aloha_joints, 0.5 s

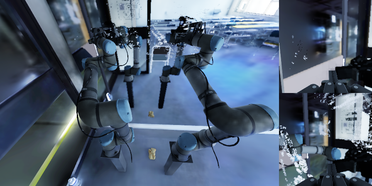R joints -76 -77 -87 -17 111 -1, 531 -203 1491, 82 57 0, 57 -82 0, 0. L joints -75 -79 -88 -14 115 -1, 531 425 1475, 77 64 0, 64 -77 0, 0. Camera -339 3 1685, 74 6 -67, 6 -100 -3
[-1.300, -1.379, -1.544, -0.246, 2.010, -0.010, 0.00, -1.320, -1.353, -1.512, -0.301, 1.943, -0.011, 0.00]

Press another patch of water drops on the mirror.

[-1.300, -1.348, -1.565, -0.254, 1.971, -0.009, 0.00, -1.314, -1.336, -1.514, -0.316, 1.937, -0.011, 0.00]
